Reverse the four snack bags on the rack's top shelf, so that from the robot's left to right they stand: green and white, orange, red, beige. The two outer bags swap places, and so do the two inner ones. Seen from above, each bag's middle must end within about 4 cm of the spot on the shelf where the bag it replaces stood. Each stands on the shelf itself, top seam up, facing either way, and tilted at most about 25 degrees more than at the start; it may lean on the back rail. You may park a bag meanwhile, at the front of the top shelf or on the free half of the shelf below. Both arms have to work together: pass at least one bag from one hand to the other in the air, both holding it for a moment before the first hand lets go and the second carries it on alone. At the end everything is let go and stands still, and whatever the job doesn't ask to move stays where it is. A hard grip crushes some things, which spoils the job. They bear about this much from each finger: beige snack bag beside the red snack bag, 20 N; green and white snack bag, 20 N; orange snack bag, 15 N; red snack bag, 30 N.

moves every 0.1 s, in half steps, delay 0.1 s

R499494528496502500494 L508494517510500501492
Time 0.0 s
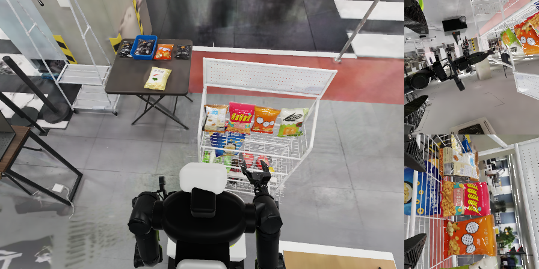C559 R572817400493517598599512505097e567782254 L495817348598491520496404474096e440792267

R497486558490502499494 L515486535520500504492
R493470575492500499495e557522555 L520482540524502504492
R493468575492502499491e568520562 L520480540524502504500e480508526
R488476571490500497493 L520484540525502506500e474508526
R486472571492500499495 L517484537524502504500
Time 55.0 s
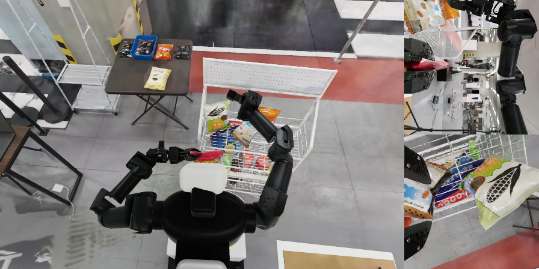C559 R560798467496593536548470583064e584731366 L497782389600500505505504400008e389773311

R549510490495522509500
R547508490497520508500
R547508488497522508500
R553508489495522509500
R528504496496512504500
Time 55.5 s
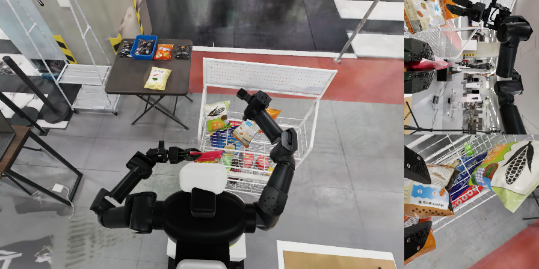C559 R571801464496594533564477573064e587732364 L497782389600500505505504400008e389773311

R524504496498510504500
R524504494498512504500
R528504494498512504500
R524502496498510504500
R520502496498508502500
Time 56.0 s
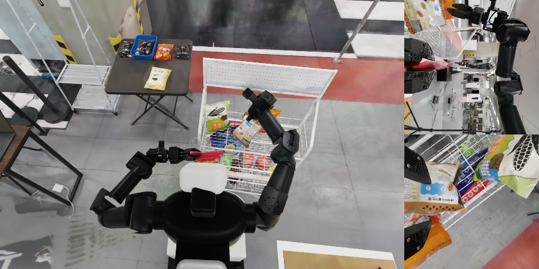C559 R577802462495595531573482566064e587733364 L497782389600500505505504400008e389773311

R518502496498508502500
R516502497500508504500
R518502496500508502500
R516502497
R508498499
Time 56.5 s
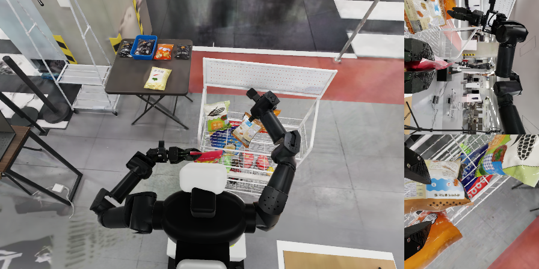C559 R581803461495595531577484562064e588733364 L497782389600500505505504400008e389773311

R504498502
R504498502
hold
hold
hold
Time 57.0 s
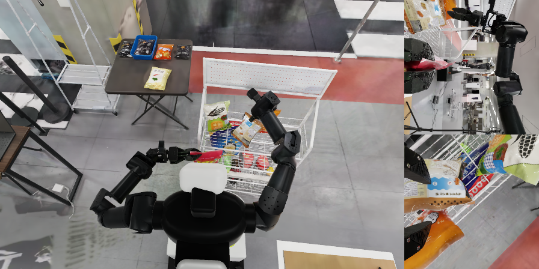C559 R582803461495595531577484562064e587733364 L497782389600500505505504400008e389773311

R498520504498500504500
R495544507497500506500
R496560504493502507500
R496560504493502507500
R485536491493486507500
R470512479491472507500
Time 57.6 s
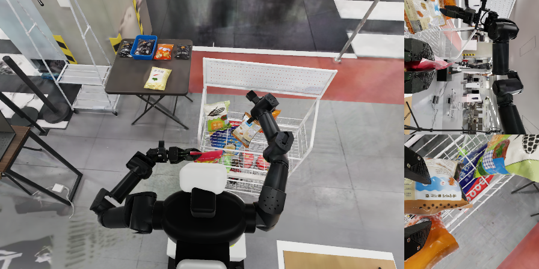C559 R579813463489596527576491564064e580735366 L497782389600500505505504400008e389773311

R466502479490466503500
R462502481492466499500
R467502485493466495500
R467502487495464492500
R469500487495464490500
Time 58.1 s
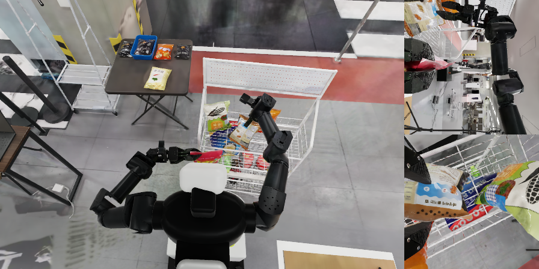C559 R570814458482597515553497585064e579735367 L497782389600500505505504400008e389773311

R469502485495466488500
R467500487493466487495
R469498485493466485495
R473496486493468485492
R474498484491468485494
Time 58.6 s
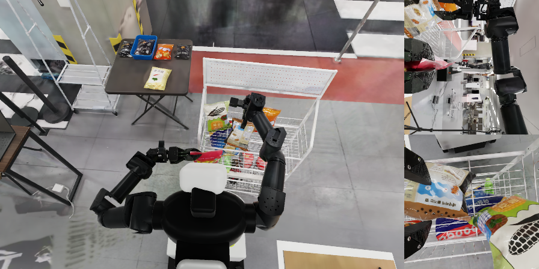C559 R562814455490599505524498597060e574734368 L497782389600500505505504400008e389773311

R483494485493482487491
R497490488495496488493
R503488492497500490490
R499486492497498492492
R497486490497498492490
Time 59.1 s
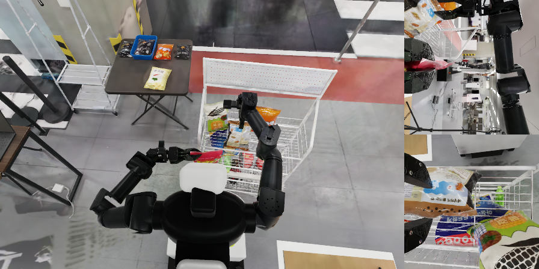C559 R559812452500600499513501599049e570732369 L497782389600500505505504400008e389773311

R501486492497500492492
R498484482497500488490
R498482476495500484492
R493482466494496480491
R495482464494498480494
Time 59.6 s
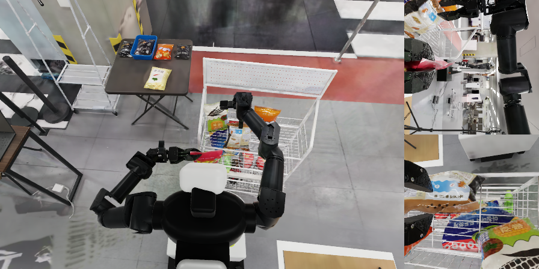C559 R559807447511599496513503599036e571730369 L497782389600500505505504400008e389773311

R494490474495498488500
R498492480497498486500
R500492478495500484500
R494492478495498486500
R497494484497498488500e486478503
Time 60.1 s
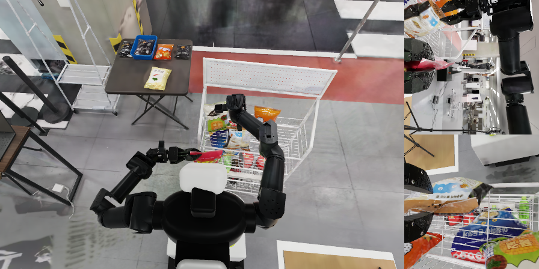C559 R558804441524597491513506599031e571728370 L497782389600500505505504400008e389773311

R499494486497498488500e486476503
R504494496499498492495
R502498498500500498495
R502500500500500500490
R500500500500500500490
